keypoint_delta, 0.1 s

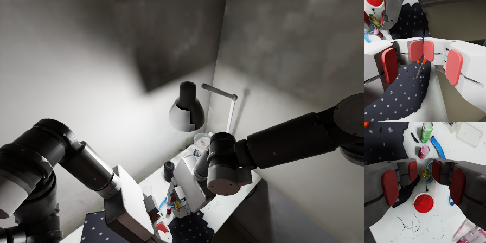R -20 723 236, -29 96 -2, -44 -11 89, 33. L -39 592 105, 38 91 -16, 37 -31 -87, 7. Base. Camera 757, 1 72 69, 100 -1 0

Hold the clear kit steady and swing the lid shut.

R500500500506501489494498512 L500500500498501504502499496 B500500500
